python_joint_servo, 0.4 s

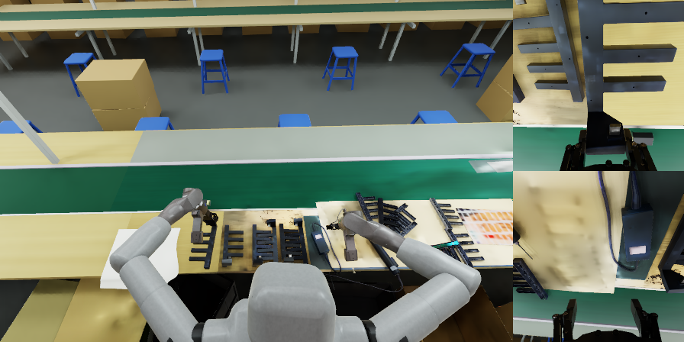R joints 92 65 -108 -104 -51 -38 52, 480 -310 162, 43 -8 -90, 0 100 -9, 70. L joints -92 45 110 -68 50 -55 -25, 544 289 135, 21 -10 -97, 6 99 -9, 46. Camera -96 54 1217, 66 0 -75, -1 -100 -2
right.servo_j([1.605, 1.129, -1.877, -1.816, -0.898, -0.659, 0.912])
right.gripper.move(0.070)
left.servo_j([-1.604, 0.778, 1.926, -1.179, 0.871, -0.967, -0.439])
left.gripper.move(0.046)

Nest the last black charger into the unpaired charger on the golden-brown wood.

left.servo_j([-1.639, 0.532, 1.915, -1.096, 0.545, -0.873, -0.735])
left.gripper.move(0.027)
